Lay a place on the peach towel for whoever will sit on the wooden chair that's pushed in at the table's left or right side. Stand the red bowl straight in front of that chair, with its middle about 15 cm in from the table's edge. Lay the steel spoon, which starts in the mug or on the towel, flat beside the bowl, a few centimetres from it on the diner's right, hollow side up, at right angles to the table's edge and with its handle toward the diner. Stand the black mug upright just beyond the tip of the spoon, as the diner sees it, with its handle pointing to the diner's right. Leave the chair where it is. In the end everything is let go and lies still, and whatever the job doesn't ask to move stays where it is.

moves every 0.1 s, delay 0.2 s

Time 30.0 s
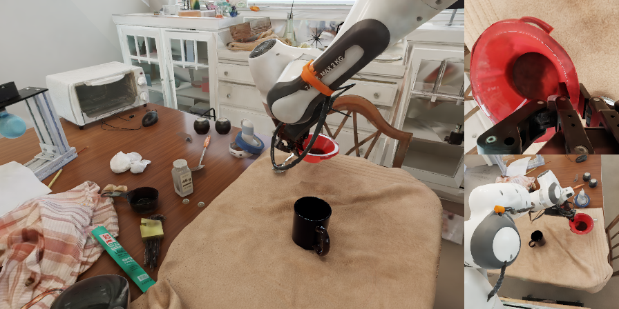C531 R553612434538590522423544454015e595492341

R507532488
R501525489
R500519491
R500510493
R500505494
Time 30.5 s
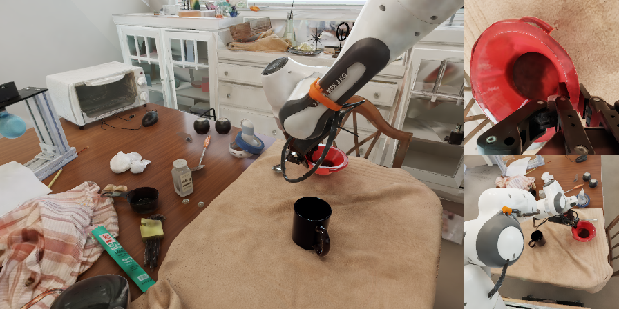C531 R559623433538590520421543457015e595494343

R500504494
R500504494
R500504494
R500504494
R500504494
R500504494
R500504494499500501534
R500504494499500501534
R501504494499500501534
R502501496500500501524
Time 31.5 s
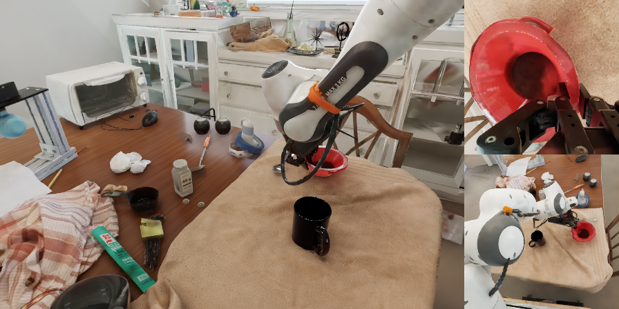C531 R559624433538590520421543457020e594495343

R502497499500500500516
R501495500500500500507
R501495500
R501495500
R501495500
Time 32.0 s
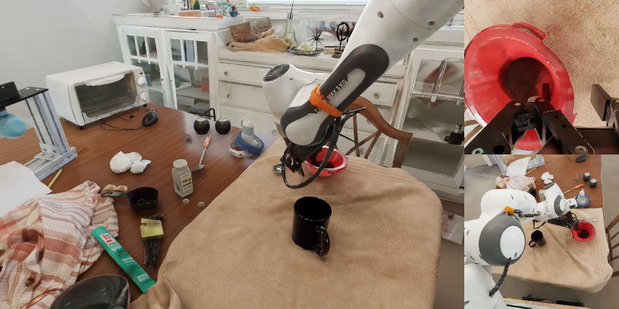C531 R559626431537591520420542457049e594495344

R501496500
R502497499
R503498499
R503499499
R503499499
R502499500
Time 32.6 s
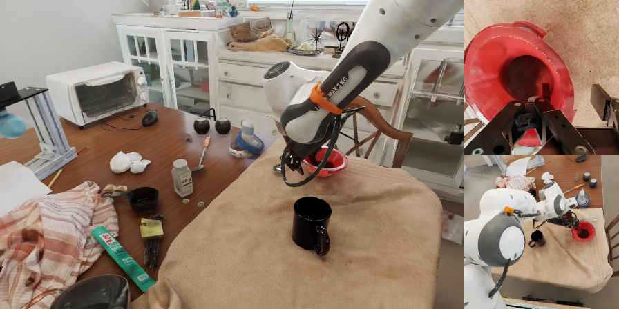C531 R558625432536591520420541457049e595494343

hold
hold
R497484499
R493470497
R488452486499497501500
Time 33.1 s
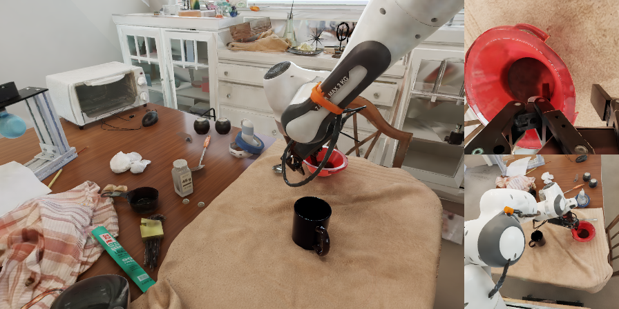C531 R559624431537591519420542457049e595493343

R483440477497495502500
R485447456493489505500
R489459439490484509500
R495474425488481511500
R497483418487479513500
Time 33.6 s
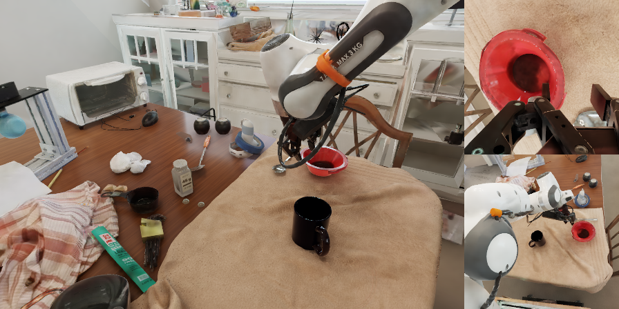C531 R554608425533593517420537452049e602485339

R496487416487478515500
R496487416487477517500
R495487420488479518500
R495487426490480517500
R496489441492484515500
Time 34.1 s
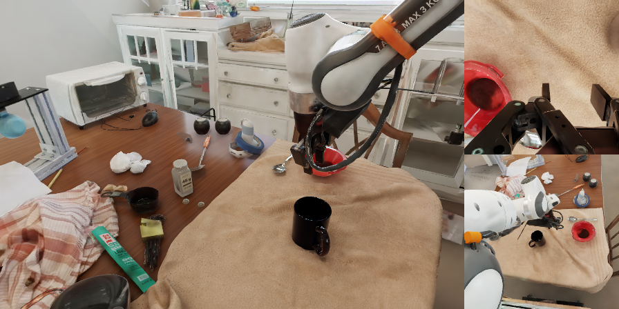C531 R552602397518598508431518430049e619472331

R496491454494487512500
R496494472497492509500
R495497486499496506500
R494499494499498505500
R493500498500498504500
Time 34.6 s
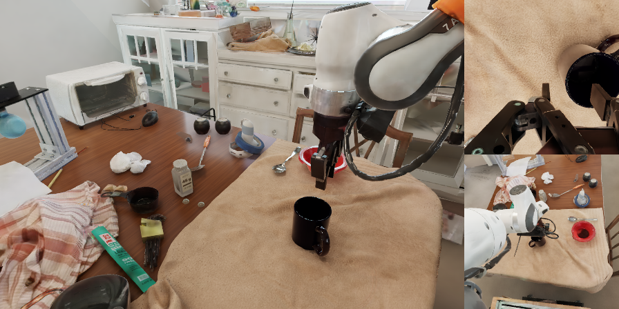C531 R552598378504600501442504418049e633466327

R492501499500498504500
R492501499500499503500
R494501499
R496501499
R497501500
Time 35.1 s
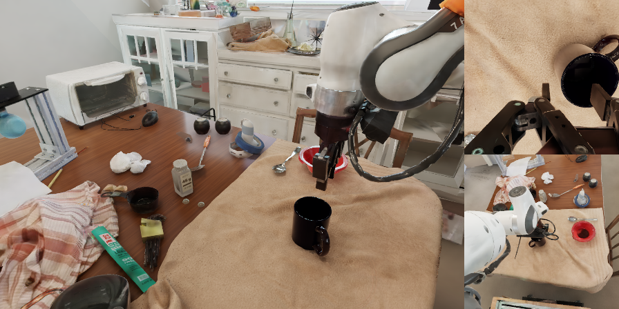C531 R552598377502600501444502417049e635465326

hold
hold
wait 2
R500512501499499500500
R500522502
R501537503
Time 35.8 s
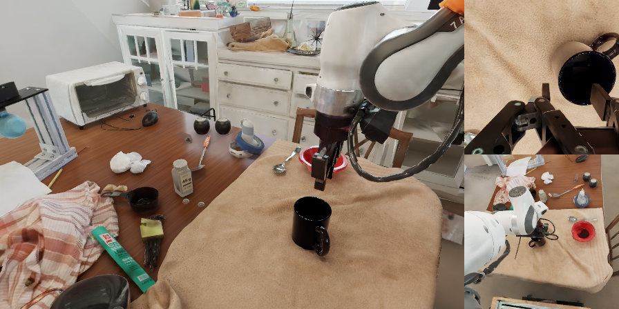C531 R551598377500600501444501417049e634466327

R502547505
R502545505
R501540505
R499528505
R499519505
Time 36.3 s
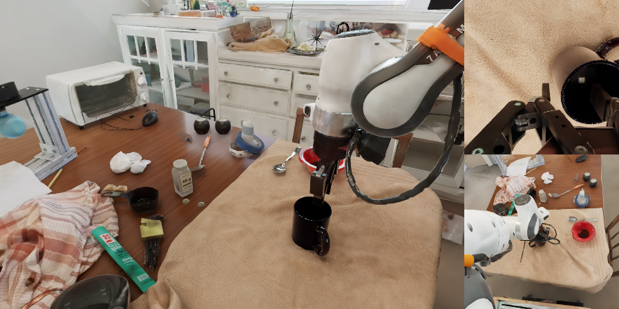C531 R551610376500600500444500417049e627468328

R499510505
R498504506
R498502506499499500460
R498501506499499500460
R498501506500500500460
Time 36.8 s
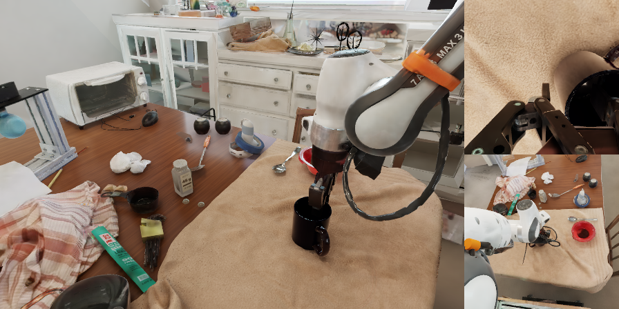C531 R551616376500600500445500417047e621470329

R498501505500500500464
R498501504500500500473
R499501503500500500483
R500501502500500499491
R500501501500500499492
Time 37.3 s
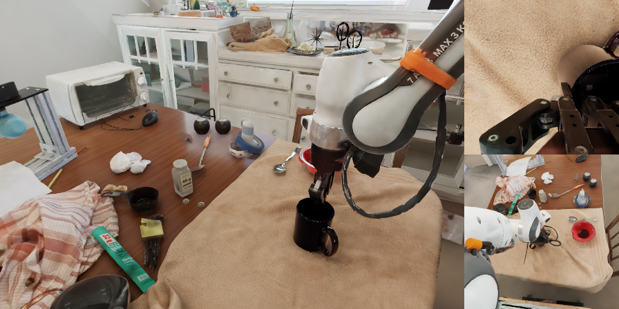C531 R551616377500600500445500416010e621470330

R500501501500500499492
R500501501500500499492
hold
hold
hold
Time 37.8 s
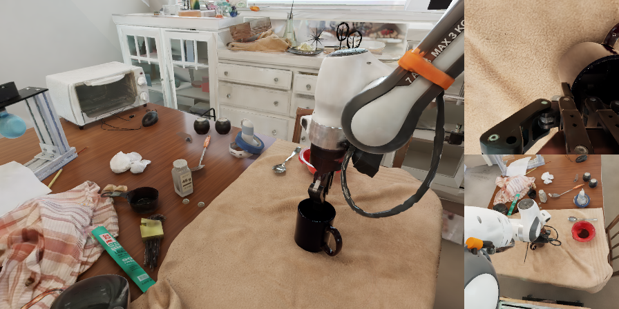C531 R551616378500600500445500416009e621471330

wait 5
R501490500
R501480500
R497469505500510500492
R494459510500521500492
R490461515501533501492
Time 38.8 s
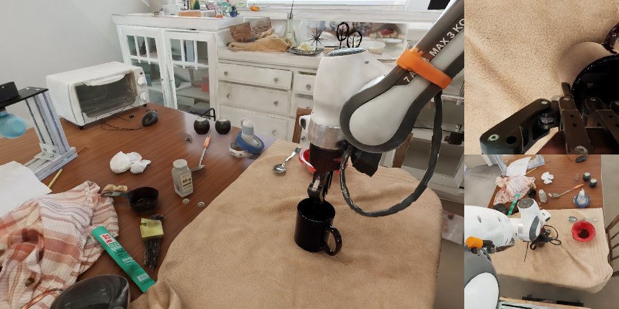C531 R550616378501600499445500417009e621471330

R489467518501540501492
R489476518501544500492
R488484518500546500492
R486489518500547500492
R483492519500547500492
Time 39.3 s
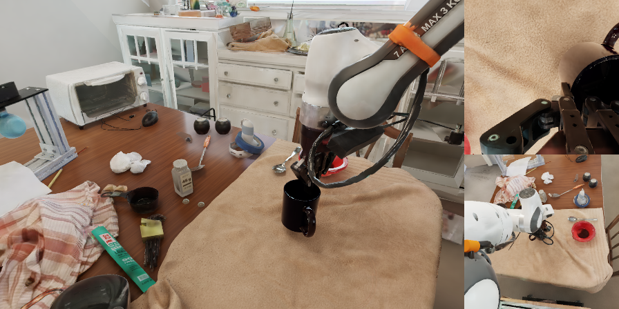C531 R546608384500600500416500445009e621470330

R481494519499547500492
R480494518499548500492
R479493518499548500492
R479492518500548500492
R478492518500548500492
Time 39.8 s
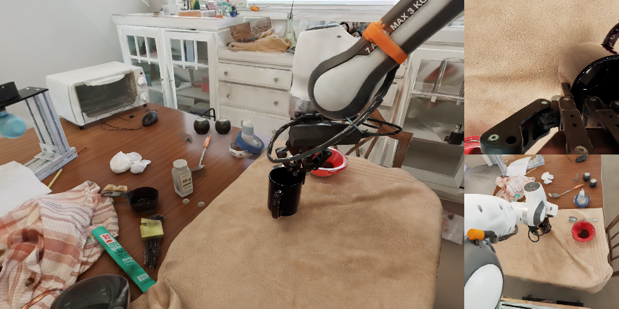C531 R541608392500600500400500500009e616473332

R478491518500548500492
R478491519499548500492
R479491519499548500492
R479491520500548500492
R478491520500548500492
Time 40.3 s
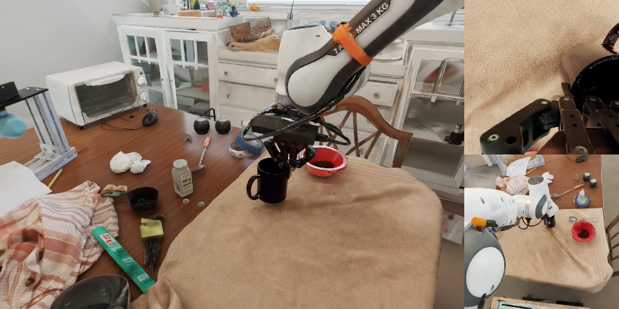C531 R535608400500600500416500555009e608478333

R478492520500548500492
R477494520500548500492
R481503517500539500492
R484511513501531500492
R489514508501520500492
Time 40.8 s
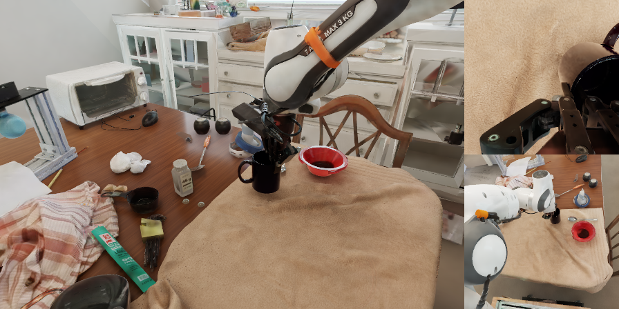C531 R529610407500600499459501591009e601484334

R492513504501513500492
R493506504501508501492
R496507503501505501492
R498507503501504501492
R498507503501504500492
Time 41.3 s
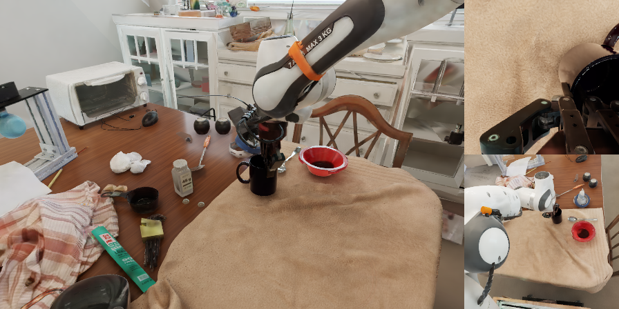C531 R526615409501600499477501597009e596489335

R498506502501504500492
R498506502501504500492
R499506502501504500492
R499506502501503500492
R499506502501503500492
R499506502501503500492
R499503502501507500492
R498500501501510500492
R497496500500515500492
R498493499500518500492
R498494499500521500492
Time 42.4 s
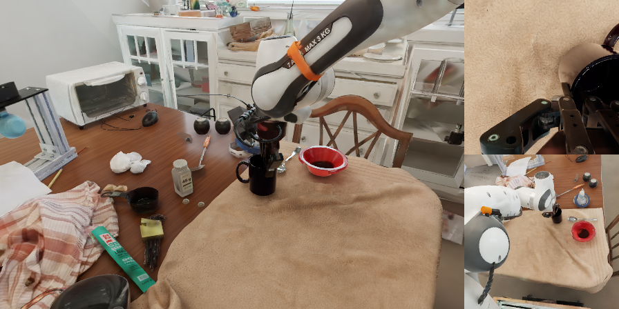C531 R525615409500600499481501598009e596489335

R498495498500522499492
R499498498499519499492
R500501498499515499492
R502502498499511499492
R503503498499508499492
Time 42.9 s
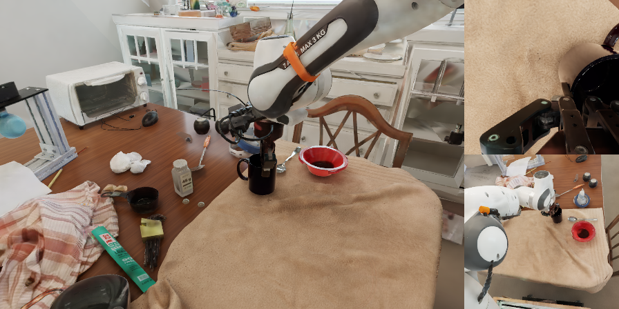C531 R523614410499600499500501600009e594490334

R504503497499506498492
R505503497499505498492
R505503497499505498492
R505503497500504498492
R505503497500504499492
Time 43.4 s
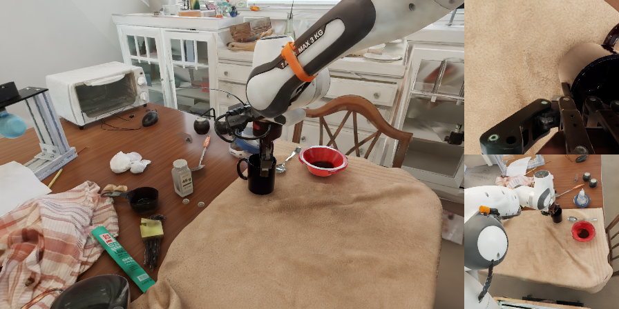C531 R522615410499600499504501600009e594491334

R505503497500504499492
R505503497500504499492
R505503497500504499492
R505503497500504499536
R505503497500504499536
R505502497500504499534
R504498498500504499525
R501493498500503500516
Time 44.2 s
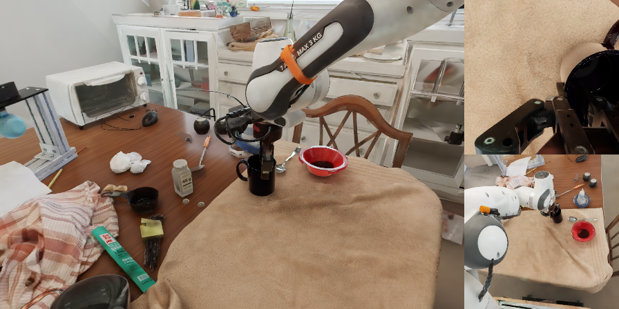C531 R523616410500600499505501600024e593491334

R499492498500501501508
R500493497
R500494497
R501495497
R501496497
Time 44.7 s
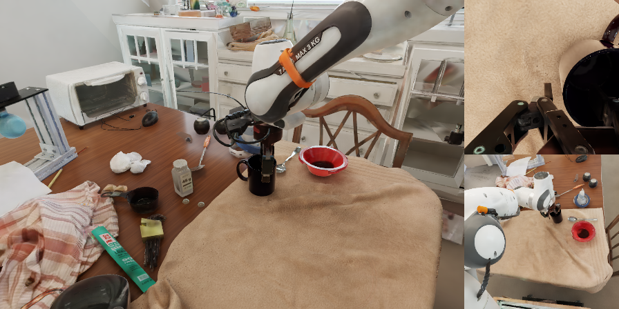C531 R523616410500600500508500600045e592492333

R502497497
R502499498
hold
R500486499
R499472500
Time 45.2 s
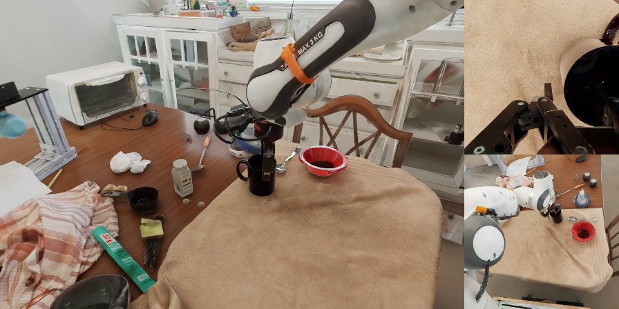C531 R523615409500600499508501600045e594490333

R499451500
R501435502
R501429503
R501430503
R501445503
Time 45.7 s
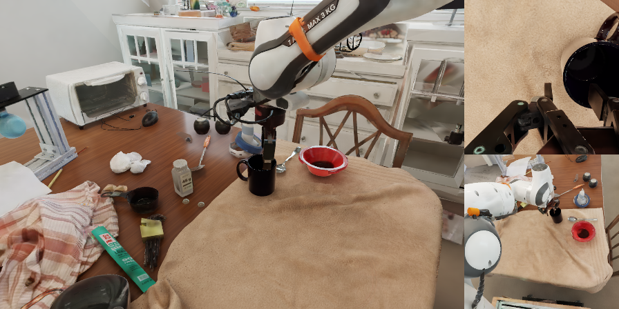C531 R523602408499600498508502600045e598486331

R501460504502501498500
R501478505502501497500
R500491506503500497500
R500498507503500497500
R499500508503500497500
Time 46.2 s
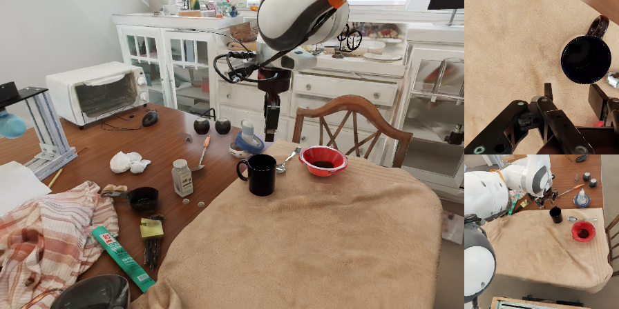C531 R524584407497600496508504600045e606479330

R499500508503500497500
R499500508503500497500
R498500507503500497500
R497501506502500498500
R497502505
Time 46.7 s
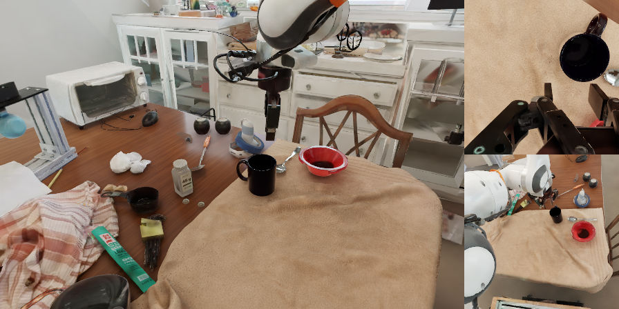C531 R524584408498600497508503600045e606479330

R498503504
R499502503
hold
hold
hold
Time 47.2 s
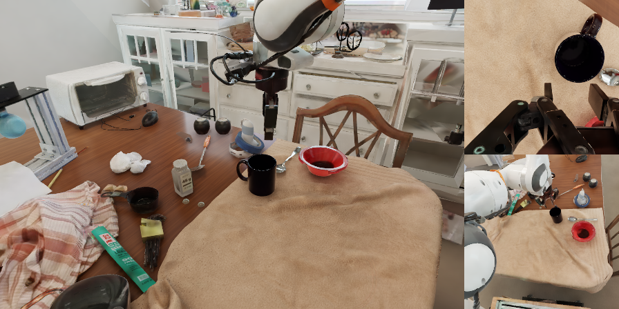C531 R523584409500600499508501600045e605480330

hold
hold
R501499498
R501499498
R501499498
R501499498
R501499498
R501499498
R501499498
hold
R501500498
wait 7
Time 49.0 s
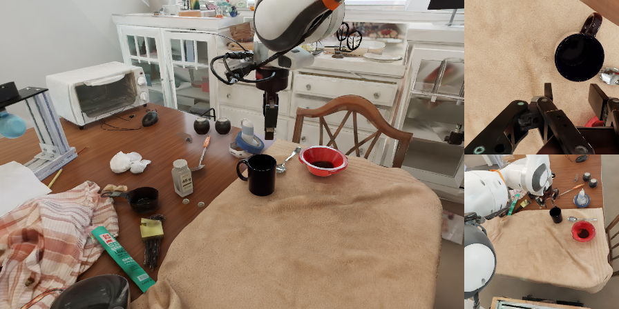C531 R524584409500600498508502600045e605480330

hold
hold
hold
hold
hold
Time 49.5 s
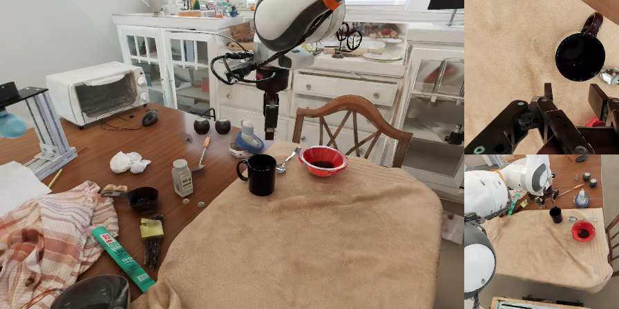C531 R524584409500600498508502600045e605480330

done
